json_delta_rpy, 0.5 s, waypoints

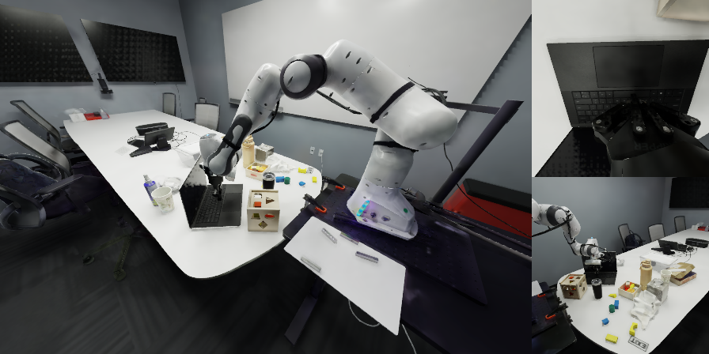R 611 276 50, 0 -1 -100, -71 71 -1, 0. Camera 1 611 610, 55 -64 -54, -75 -66 3

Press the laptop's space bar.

{"arm": {"position": {"x": 1.0, "y": 0.8, "z": -17.7}, "rotation": {"roll": 0.6, "pitch": 0.4, "yaw": 0.8}}}
